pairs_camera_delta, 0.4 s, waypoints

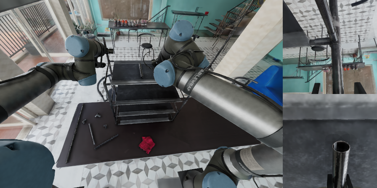R 114 -172 652, -11 19 98, -99 5 -12, 15. L -229 -281 656, 2 -32 95, -100 -9 -1, 46. Camera 952, 6 -65 -76

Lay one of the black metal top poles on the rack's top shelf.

R: position x=-2 y=+6 z=+7 rotation rx=+0.1 ry=+0.0 rz=-0.2 grip=-14 | L: position x=+0 y=+0 z=-1 rotation rx=+0.1 ry=+0.0 rz=+0.0 grip=-1
